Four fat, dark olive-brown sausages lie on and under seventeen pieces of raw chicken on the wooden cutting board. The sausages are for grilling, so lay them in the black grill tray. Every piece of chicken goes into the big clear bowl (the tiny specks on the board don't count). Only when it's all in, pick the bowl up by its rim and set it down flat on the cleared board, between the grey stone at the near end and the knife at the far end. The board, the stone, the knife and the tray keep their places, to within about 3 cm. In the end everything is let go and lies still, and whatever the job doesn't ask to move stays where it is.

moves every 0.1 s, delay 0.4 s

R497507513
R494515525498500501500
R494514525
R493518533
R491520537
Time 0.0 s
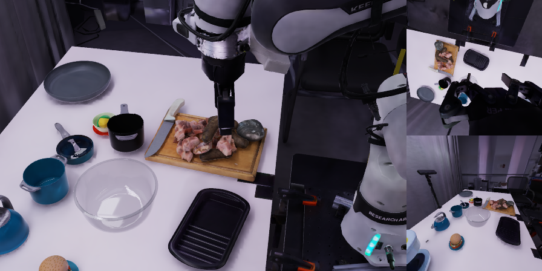C542 R511637412505599511503511401088e628561403

R489523542499498501500
R491518534
R491519536
R490520538
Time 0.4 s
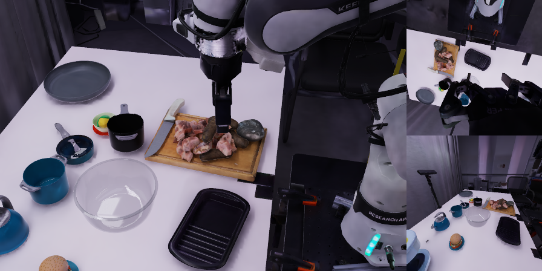C542 R510642420504600509501509400088e626560404

R489522542499498501500
R491518534
R491520536
R490520538
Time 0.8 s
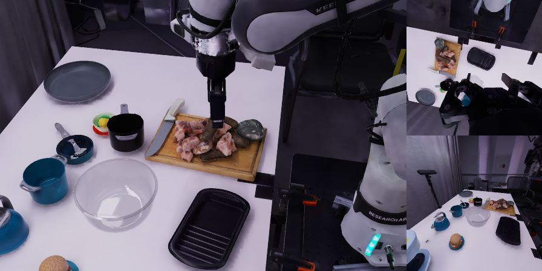C542 R508647430503600507501507400088e622559405

R489523543500498500500
R491518535
R491519537499498500500
R489519539
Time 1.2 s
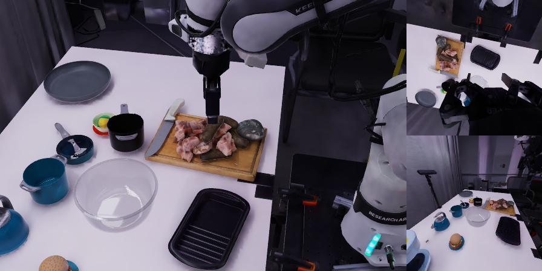C542 R505653440502600506501506400088e617557407

R487520544499498501500
R488515537
R488517538
R486518540499498500500
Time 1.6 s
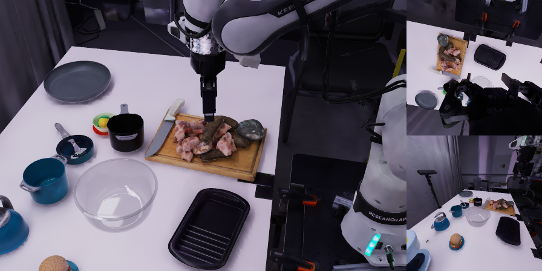C542 R504660449502600504501504400088e610556409

R485521544
R487517537
R486518538
R485519538498499501500
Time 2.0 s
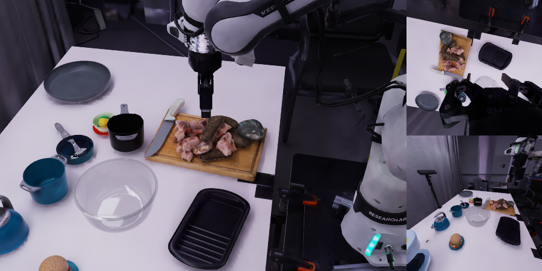C542 R502665459501600504501504400088e603556412

R484520541497499501500
R487517535
R487516533
R487514529
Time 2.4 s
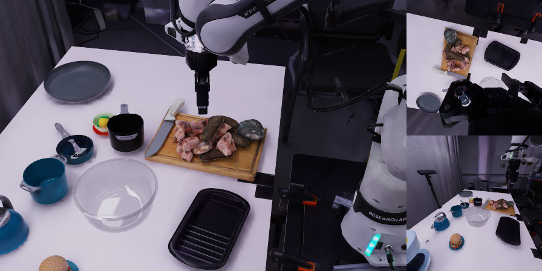C542 R500671469502600503501503400088e595556416

R487512526
R489510523
R490508521499499502500
R491506518
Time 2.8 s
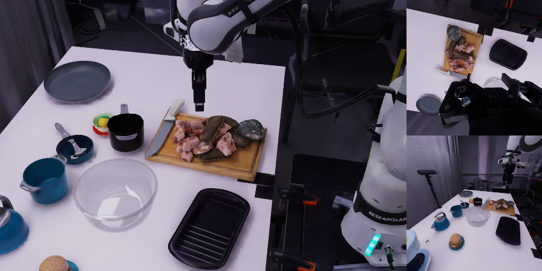C542 R498676478502600502501502400088e588557419

R492505516
R492504515
R492504514
R493504514498499501500
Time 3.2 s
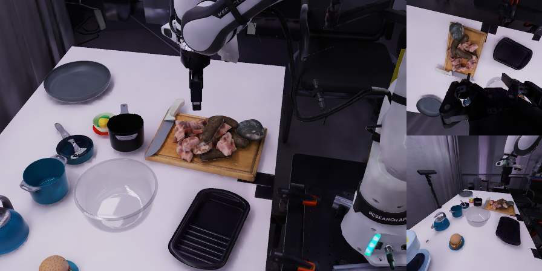C542 R496679483501600501501501400088e583558421

R493503512
R494502510
R495501508
R496500506
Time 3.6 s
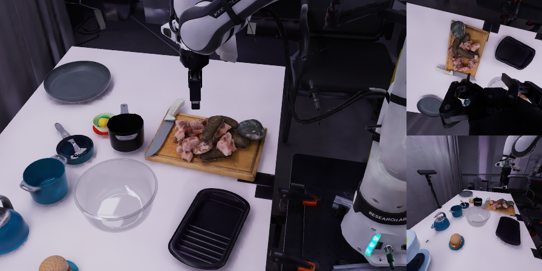C542 R496680485501600501501501400088e581559423

R496499505
R497499505
R498499503
hold
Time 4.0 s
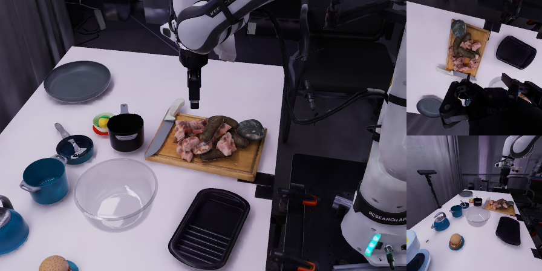C542 R495681487501600500501500400088e579559423

hold
hold
R502500498
R502499498
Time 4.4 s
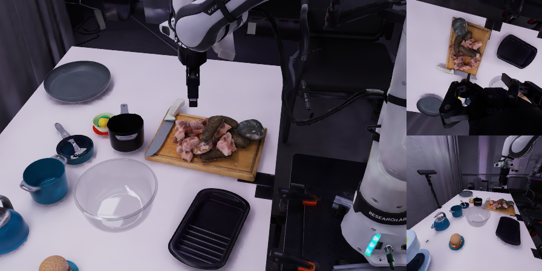C542 R494681488500600500502500400088e578560424

R501499499
hold
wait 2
R502504501500492500483
R504509503500484500483
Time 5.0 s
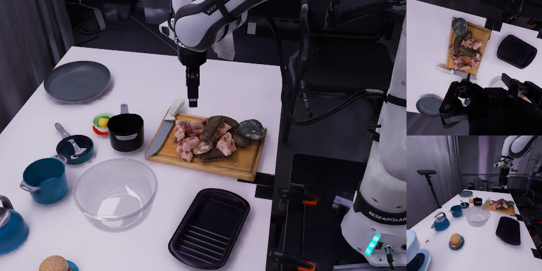C542 R494681488500600500502500400088e578560424

R505513505500477500485
R506516506500475500500
R506518507501473501500
R505519507501473502500
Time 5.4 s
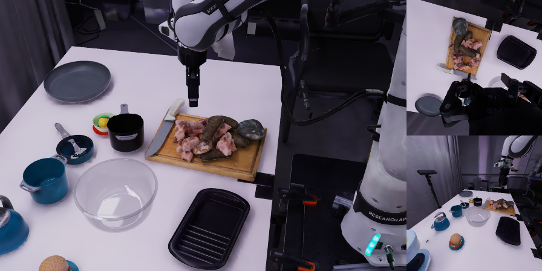C542 R494681488500600499508499400075e578560424

R504519507501473502500
R504519507501473502500
R504518507502472502500
R503518506502472503500
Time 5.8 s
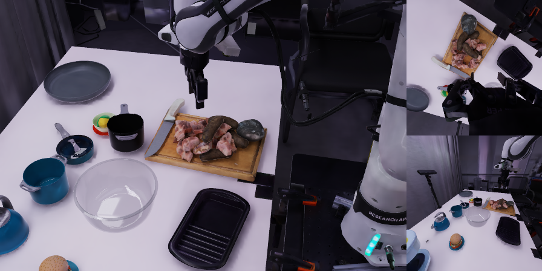C542 R497685490502600499534498406071e576561425

R503518505501472503500
R503519505501472503500
R503518505501474502500
R502516505502477502500
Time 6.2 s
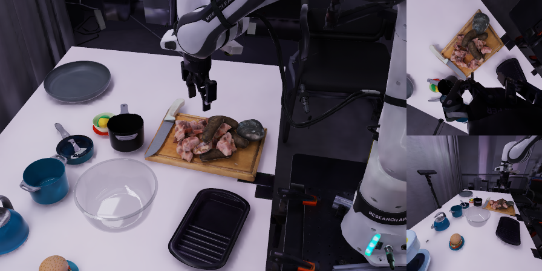C542 R499689492502600499559498419071e574562427

R501514504502480502500
R500513503502482503500
R501512503501482503500
R501512502501483503500
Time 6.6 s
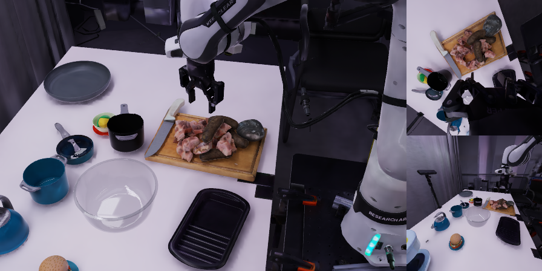C542 R500693494502600498578497438071e573563428

R501510502501487502500
R499508501502492502500
R498506500502495502500
R497504499502497503500
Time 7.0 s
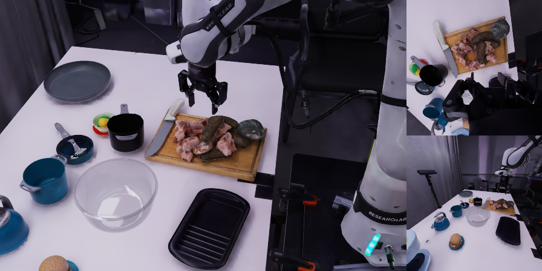C542 R501696495502600498588498453071e571563429

R498504499502499503500
R498503500502499503500
R500503499
R500502499
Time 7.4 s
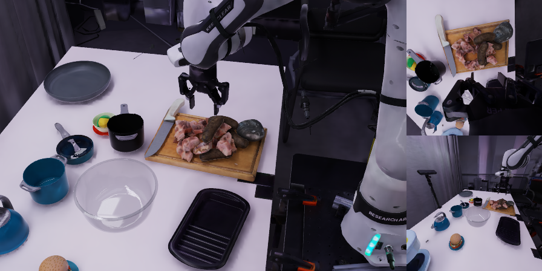C542 R501697495502600498591497460071e571564430

hold
hold
R500498499
R500498499
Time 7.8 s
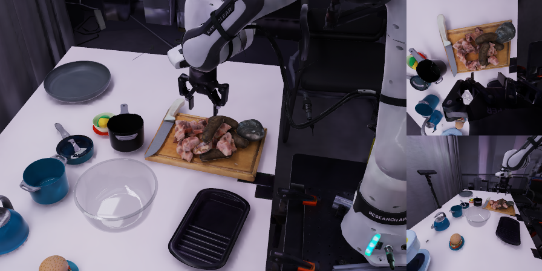C542 R501698496500600500592500460071e571564430

R500498499
R500498499
R500498499
R500498499
R501498499
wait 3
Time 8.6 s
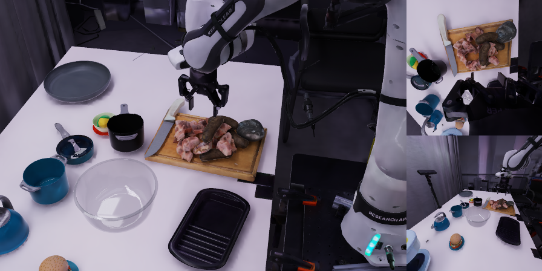C542 R501698495499600500592501460071e571564430

hold
hold
hold
R506509510500500499490
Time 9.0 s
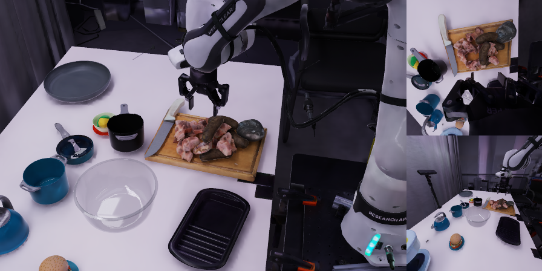C542 R501698495499600500592501460071e571564430

R512518521500500499490
R515531526500501499493
R515542529
R512550529
R506555521
R500558515
R494545510
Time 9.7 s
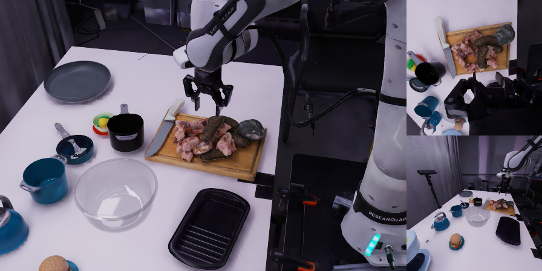C542 R505702500499600499592500460062e570565432

R492539509
R491533509
R492526509
R493521509
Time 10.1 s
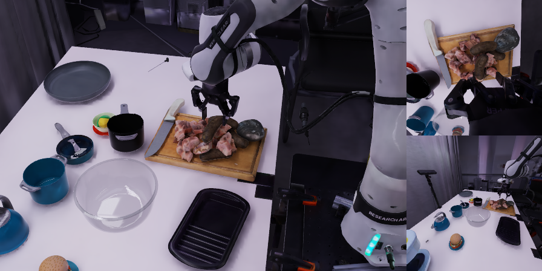C542 R509716503500600500591500459062e564570438

R493515509
R493511508
R493509508
R493508507
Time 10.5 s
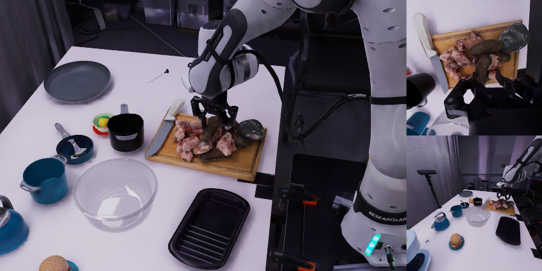C542 R509723503501600500591499459062e560573441

R494508507500499500460
R494508507500499500460
R495508507500500500460
R497507504500500500460
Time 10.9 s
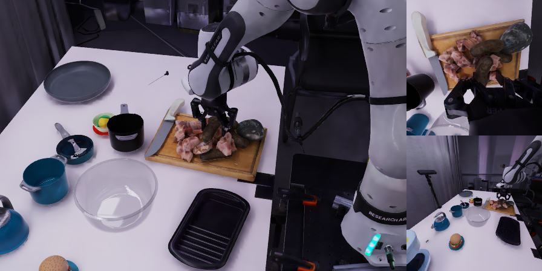C542 R508724503500600500591499459062e559575442

R500505502500500500462
R501503500500500499468
R501502500500500499468
R501502499500500499469
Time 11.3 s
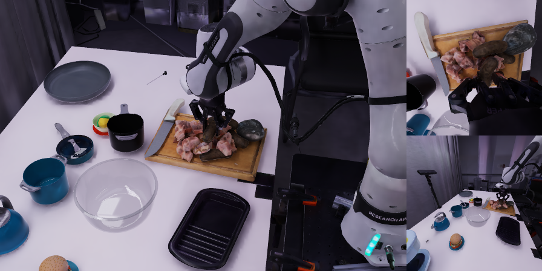C542 R507725505500600500592500460033e558576443

R501502499
R501502499
R501502499
R501502499
R501494499
R501487499
R501472495
R501457490
R502446475
R504439461
R508446449
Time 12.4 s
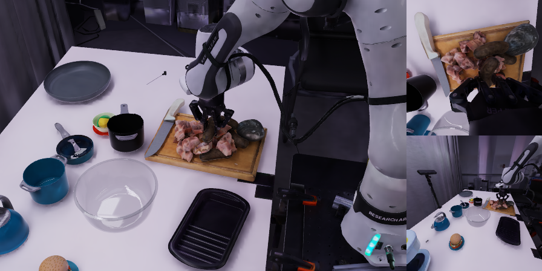C542 R506725505500600500592500460032e558575442

R512456444
R515467447
R516477461
R516481468
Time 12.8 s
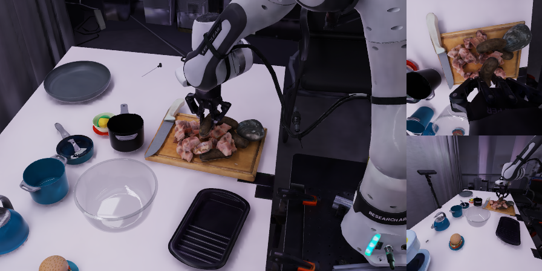C542 R503714500499600500592501461032e563570437

R514483472
R513484474
R511484475
R510484477
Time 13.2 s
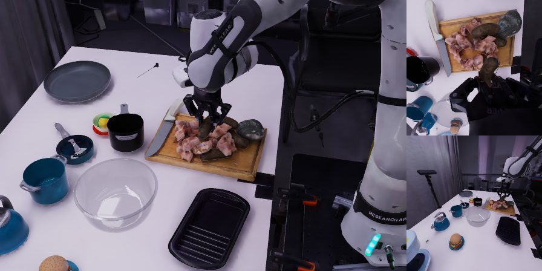C542 R504708489499600499592500462031e568565431

R510485479
R510485480
R510486480
R509486481
